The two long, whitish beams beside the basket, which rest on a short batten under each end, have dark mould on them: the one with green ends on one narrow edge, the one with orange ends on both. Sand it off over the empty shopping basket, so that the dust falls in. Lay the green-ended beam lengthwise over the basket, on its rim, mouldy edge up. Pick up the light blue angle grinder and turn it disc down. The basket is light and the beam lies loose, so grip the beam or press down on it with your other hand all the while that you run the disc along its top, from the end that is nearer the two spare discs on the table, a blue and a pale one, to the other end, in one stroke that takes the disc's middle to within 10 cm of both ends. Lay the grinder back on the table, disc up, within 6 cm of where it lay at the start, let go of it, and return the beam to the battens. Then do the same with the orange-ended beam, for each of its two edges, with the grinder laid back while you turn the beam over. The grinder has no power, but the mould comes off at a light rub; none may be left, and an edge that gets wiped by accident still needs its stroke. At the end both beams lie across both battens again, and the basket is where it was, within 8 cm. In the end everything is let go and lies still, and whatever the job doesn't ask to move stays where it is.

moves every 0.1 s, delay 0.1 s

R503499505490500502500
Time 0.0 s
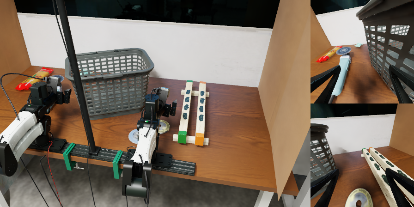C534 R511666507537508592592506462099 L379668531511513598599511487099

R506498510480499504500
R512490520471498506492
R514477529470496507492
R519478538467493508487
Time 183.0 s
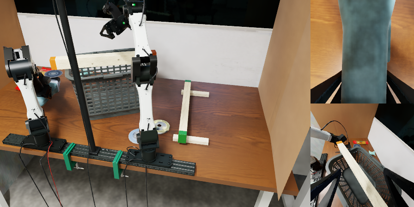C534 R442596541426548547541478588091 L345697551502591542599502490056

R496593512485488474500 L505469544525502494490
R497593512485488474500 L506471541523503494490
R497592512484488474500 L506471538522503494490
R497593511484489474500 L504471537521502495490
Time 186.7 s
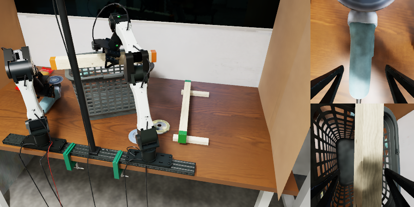C534 R436637544452584526479460589093 L347693551505588546600497494085

R496514503497502500495 L496487498
R497505502 L496494498
R498502502 L495498499
R498502502 L496499499
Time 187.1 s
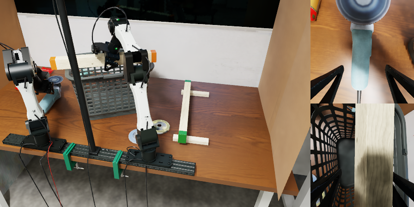C534 R435641545452585524479463591088 L347689551505588547600498493085

R498503501 L495499499
R498502501 L495499499
R499498498 L497499499
R499493495
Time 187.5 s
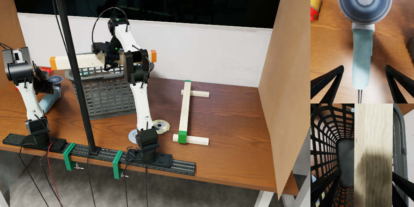C534 R435641545452584524480463591088 L346689551505588547600498493085

R500490493499500500490
R500486492500500501490
R499485497502500502482
R499486496502500502487
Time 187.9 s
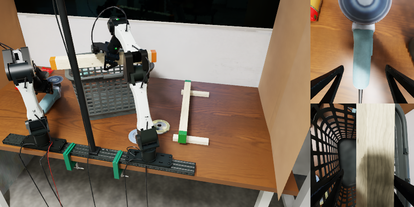C534 R435641544453585523481464591076 L346688551505588547600498493085

R500488496502499501460
R500490495501499501460
R501493493499499500460
R500494496500499500462
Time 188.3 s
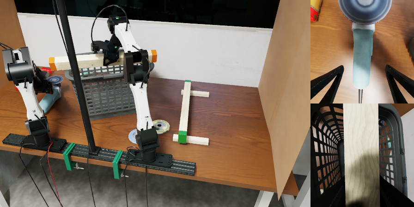C534 R435639543452584524482463591038 L346688551505588547600498493085

R500494497501499500462
R500494498501499500462
R499485496504498502490
R498476496506498503490
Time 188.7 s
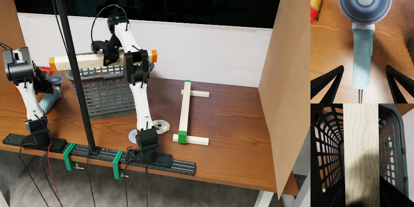C534 R435639543452585523482465592038 L346688551505588547600498493085

R498462490509498505490
R498446486514497507490
R500437477516497508490
R503432467516498509490
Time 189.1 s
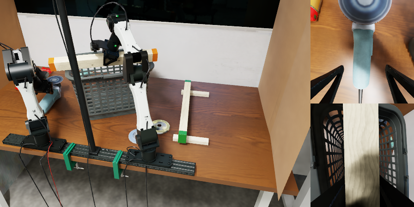C534 R436636539454586522481466592038 L346688551505588547600498493085

R517434467514504510490
R531433472514511511490
R548442480511519512490
R560457488507526512490
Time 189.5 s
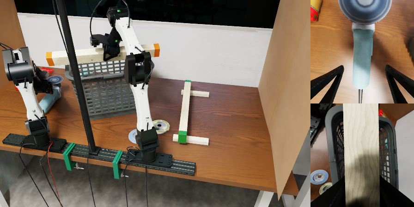C534 R440625532453583528484460590038 L346688551505588547600498493085

R568471498504531513490
R567477502504533513490
R568481503504534513490
R568482502506534514490
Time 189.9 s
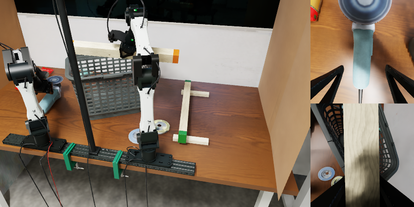C534 R463623532460582542516462591038 L346688551505588547600498493085

R570484502507535513490
R570486501506535513490
R569490500506535513490
R569494502506535513490
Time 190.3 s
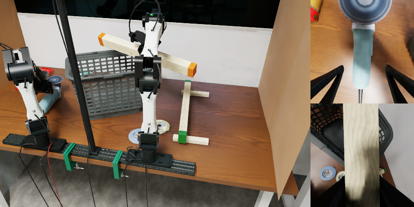C534 R488626535473581553553467578038 L346688551505588547600498493085

R568502501505534512490
R568507500505533511490
R567514499504533510490
R567520498502533509490
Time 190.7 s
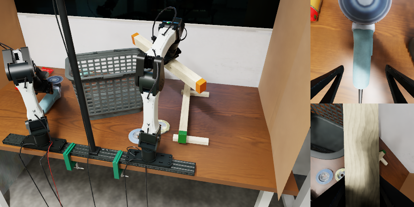C534 R512636537487581557581476553038 L346688551505588547600498493085

R567529498500532509490
R568537500499532509490
R568545500498531509490
R567548497497531509490
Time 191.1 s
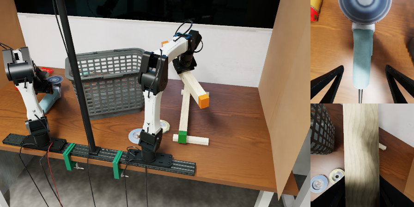C534 R534651537499584553596486525038 L346688551505588547600498493085

R562546496498529508490
R559543496500528506490
R551539496501524505490
R545537496502522504490
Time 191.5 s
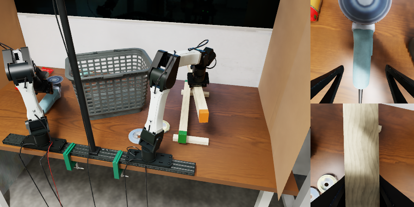C534 R552672536505589544600496497038 L346688551505588547600498493085

R530531498504515502490
R518526500505509500490
R510522501505505499490
R509520504506503498490
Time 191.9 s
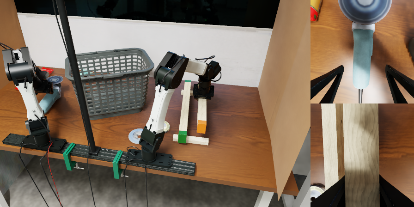C534 R560688534508591541599499484038 L346688551505588547600498493085

R509513504506503498490
R508506503506503498490
R509496503506503498490
R510488505507503497490
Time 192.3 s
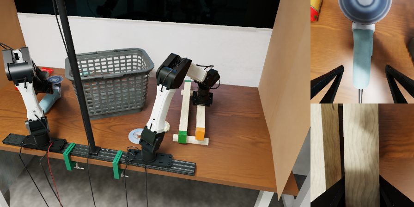C534 R559698534507591540599500483038 L346688551505588547600498493085

R511485506507502497490
R510484505507502497490
R510489505506502497490
R510495505506502497490
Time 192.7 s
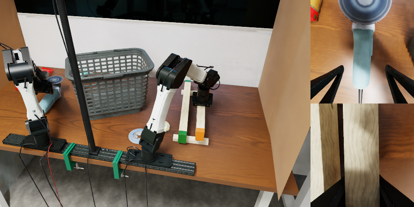C534 R560698534507591541599499483038 L346688551505588547600498493085

R507505501504502499490
R504515497501503501490
R502516494500503502490
R502513493499503502490
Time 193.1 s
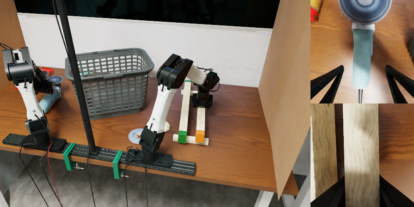C534 R560702534508591541599499483038 L346688551505588547600498493085

R505500496501503500514
R505496497501503500506
R505492497501503500523
R506489497501502499515
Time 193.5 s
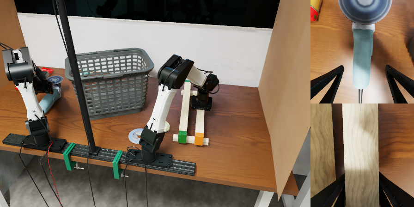C534 R559704534507591540598500483050 L346688551505588547600498493085

R506489497501502499509
R507488498502502499500
R507488499502502498500
R507488499502502498500
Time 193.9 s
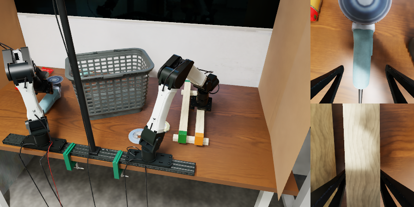C534 R559704533506592539598501482061 L346688551505588547600498493085

R508488499502502498500
R507488499502502498500
R507490499502502498500
R505493500
R502497500
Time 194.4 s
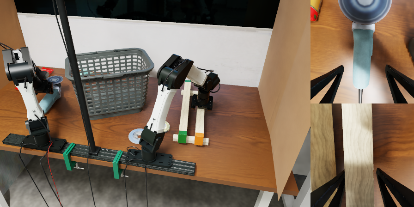C534 R560702533508591541598500481061 L346688551505588547600498493085

hold
hold
hold
R500497499
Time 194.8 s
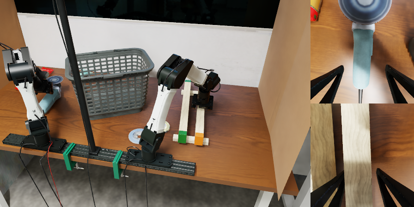C534 R561701533508591541598500481061 L346688551505588547600498493085

R500493499
R501481500
R502470501
R503458503
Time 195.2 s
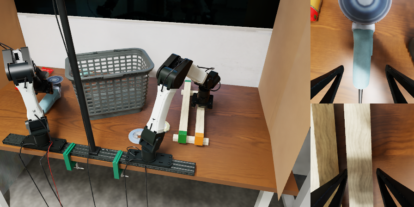C534 R560698532507592539598501481061 L346688551505588547600498493085

R504452503
R504447503502500498514
R503445503502500498514
R504454503502500499512
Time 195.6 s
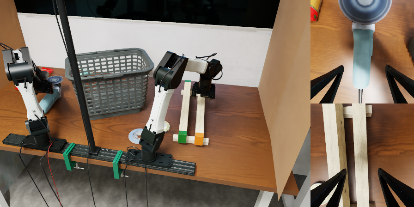C534 R560682533507592540598501481071 L346688551505588547600498493085

R504463503502500499506
R502482502
R501495502
R499502501
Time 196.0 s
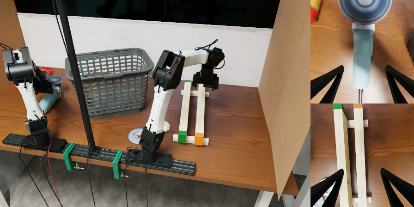C534 R561669533509591541598499480079 L346688551505588547600498493085

R499503501
R500502501
R500503501
R500502501
R500503501
R500503501
R500503501
R500503501
R500503501
R500503500
R500503500
R500503500
R500503500
R500503500
R500503500
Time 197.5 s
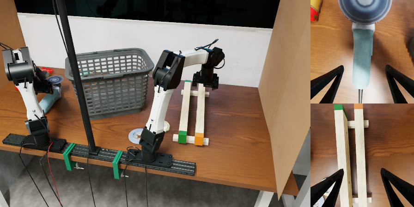C534 R561669533508591542598500481079 L346688551505588547600498493085

R500502500
hold
hold
hold
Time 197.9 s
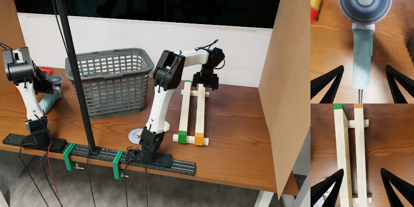C534 R561670533508591541598500481079 L346688551505588547600498493085

hold
hold
hold
hold
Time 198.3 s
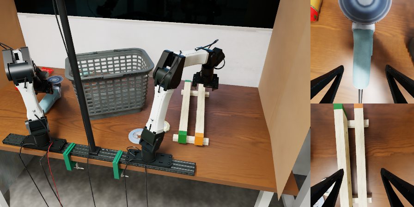C534 R561670533508591541598500481079 L346688551505588547600498493085

done
